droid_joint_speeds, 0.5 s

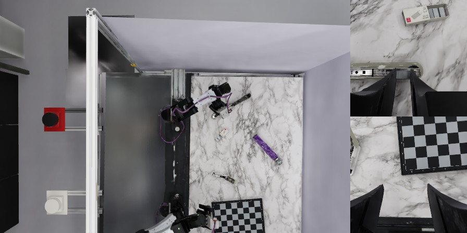R joints 26 34 43 -49 20 16, 195 -262 192, 79 1 -62, 2 -100 1, 67. L joints 29 90 48 -48 56 81, 258 313 69, 38 -73 -57, -82 -55 16, 21. Camera 52 286 1995, -3 0 -100, 100 1 -3

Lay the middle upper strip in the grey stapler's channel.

[0.00, 0.00, 0.00, 0.00, 0.00, 0.00, 0.20, -0.01, 0.02, -0.03, 0.06, 0.00, -0.02, 0.82]
